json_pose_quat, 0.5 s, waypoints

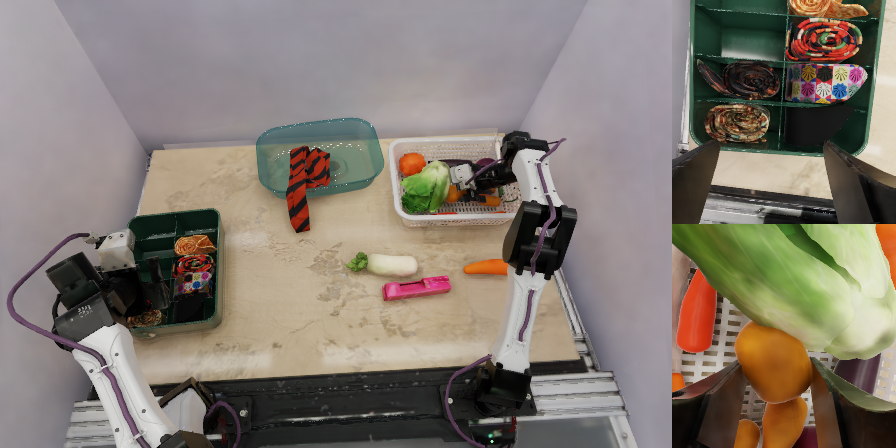R 520 -339 62, 21 67 -71, 92 11 37, 51. L 216 406 189, 64 10 -76, 14 -99 -1, 86. Camera -97 18 961, 51 -2 -86, -5 -100 -1
{"right": {"position": [0.520, -0.339, 0.062], "rotation": [0.132, -0.564, -0.733, -0.357], "gripper": 0.051}, "left": {"position": [0.216, 0.406, 0.189], "rotation": [0.027, -0.935, -0.065, -0.346], "gripper": 0.086}}

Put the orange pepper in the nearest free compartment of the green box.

{"right": {"position": [0.505, -0.346, 0.172], "rotation": [0.109, -0.581, -0.708, -0.386], "gripper": 0.036}, "left": {"position": [0.237, 0.342, 0.196], "rotation": [0.006, -0.888, 0.005, -0.460]}}
